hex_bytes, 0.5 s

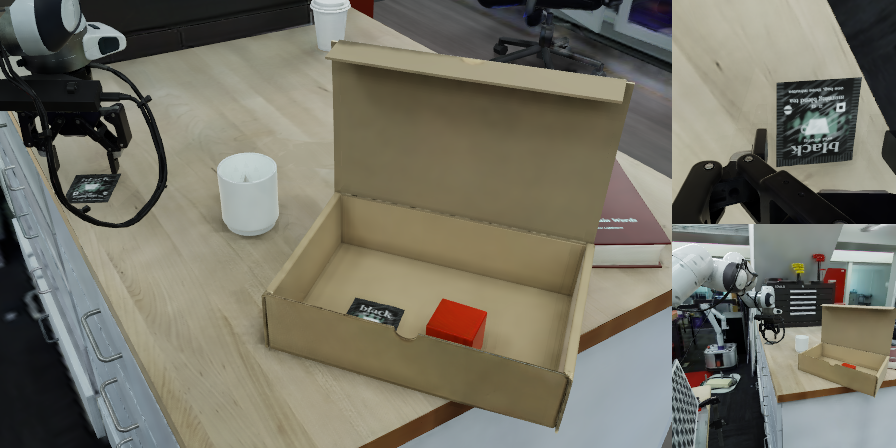R -365 556 913, 1 100 2, -100 0 2, 83. Camera 590, 0 58 81, 100 0 0

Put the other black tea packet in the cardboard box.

7E68228537F080C7EF0E9
